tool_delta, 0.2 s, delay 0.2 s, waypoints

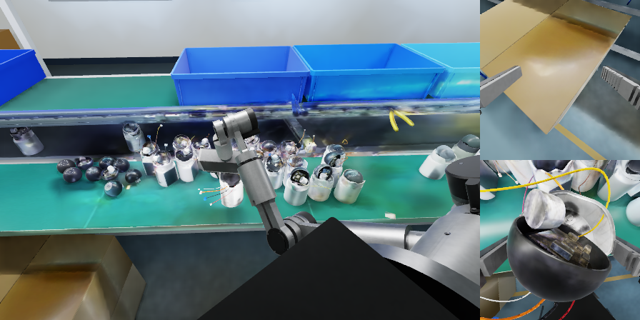R -32 580 575, 5 91 40, 99 -1 -11, 82. L -620 803 124, -45 67 59, 82 4 58, 92. Base. Head -35 41. Camera 760, 0 65 76, 100 0 0

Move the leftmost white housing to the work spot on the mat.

R500459506509501478459 L500500500500500500500 B500500500 E501500
